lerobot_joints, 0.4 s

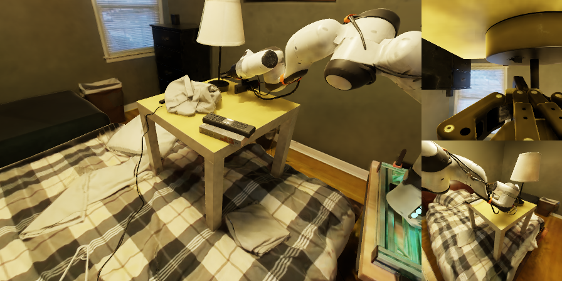R joints 22 59 -58 -83 -47 200 89, 868 -179 64, 83 -34 -44, 37 93 0, 0. Camera 274 769 413, 48 -67 -56, -81 -58 0
{"j1.pos": 21.8, "j2.pos": 58.9, "j3.pos": -57.6, "j4.pos": -83.4, "j5.pos": -47.1, "j6.pos": 199.8, "j7.pos": 88.6, "grip.pos": 0}

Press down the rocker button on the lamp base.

{"j1.pos": 22.2, "j2.pos": 60.9, "j3.pos": -58.7, "j4.pos": -83.3, "j5.pos": -45.1, "j6.pos": 200.7, "j7.pos": 88.5, "grip.pos": 0}
